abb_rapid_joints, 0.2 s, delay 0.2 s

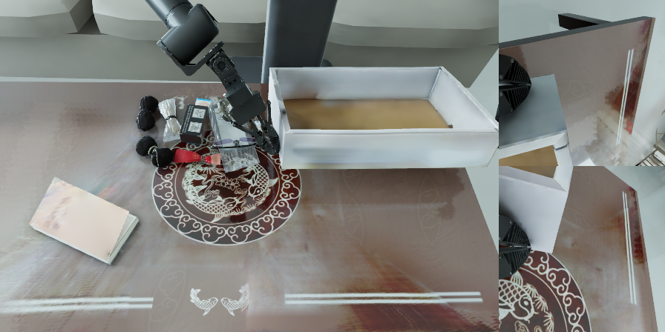R joints -4 -39 34 -106 -63 35 -8, 406 -84 113, 51 56 -66, 38 -83 -41, 0. L joints 15 47 13 -83 38 35 -48, 385 444 121, 55 -53 -64, -32 -85 42, 0. Camera 934 -165 864, -54 2 -84, 0 100 3
T_ROB_R: MoveAbsJ [-4.3,-38.7,34.0,-106.3,-62.6,34.8,-8.3], vmax, fine, tool0;
T_ROB_R: g_MoveTo 0.0;
T_ROB_L: MoveAbsJ [14.6,47.4,13.0,-82.7,38.3,35.0,-47.6], vmax, fine, tool0;
T_ROB_L: g_MoveTo 0.0;

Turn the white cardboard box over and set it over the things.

T_ROB_R: MoveAbsJ [-0.2,-44.2,26.1,-125.4,-69.3,37.6,-16.6], vmax, fine, tool0;
T_ROB_L: MoveAbsJ [28.5,48.2,31.1,-102.0,45.9,41.0,-46.2], vmax, fine, tool0;
